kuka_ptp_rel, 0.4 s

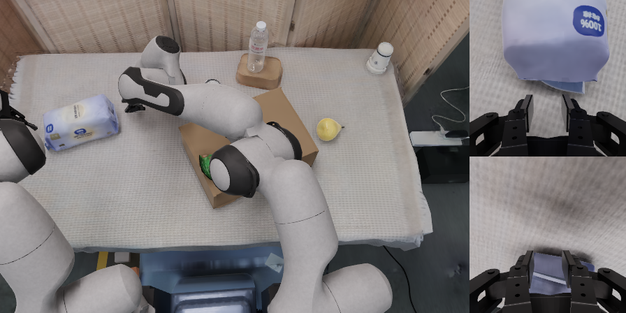R joints 19 65 25 -61 10 137 43, 646 282 63, -5 54 -84, -93 -34 -17, 30. L joints 26 40 16 -96 -39 117 87, 542 579 67, 12 -42 -90, -94 -33 3, 30. Camera -17 -47 1121, 40 -2 -92, -2 -100 2

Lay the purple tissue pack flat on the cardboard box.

R: PTP_REL {A1 0.87, A2 1.65, A3 -0.17, A4 1.75, A5 -0.15, A6 0.10, A7 0.17}
R: GRIP(30.0)
L: PTP_REL {A1 -0.28, A2 0.57, A3 -0.30, A4 -0.53, A5 -0.49, A6 1.12, A7 0.28}
L: GRIP(30.3)
